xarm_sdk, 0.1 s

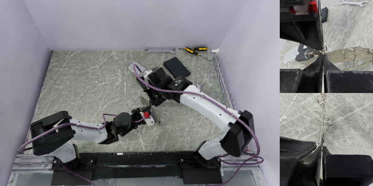R 242 -73 180, 38 35 -86, 65 -76 -2, 3. L 220 -57 163, 63 -77 -9, -68 -51 -53, 2. Camera -178 11 957, 52 -3 -86, -2 -100 2
right.set_servo_cartesian([242.2, -73.1, 179.9, -178.5, -31.1, 40.0])
right.set_gripper_position(29)
left.set_servo_cartesian([219.9, -56.8, 163.3, -99.4, -57.8, -132.5])
left.set_gripper_position(16)

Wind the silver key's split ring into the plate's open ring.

right.set_servo_cartesian([241.0, -75.3, 187.5, -179.3, -32.6, 41.4])
right.set_gripper_position(0)
left.set_servo_cartesian([228.3, -52.2, 165.9, -98.7, -57.6, -131.5])
left.set_gripper_position(0)
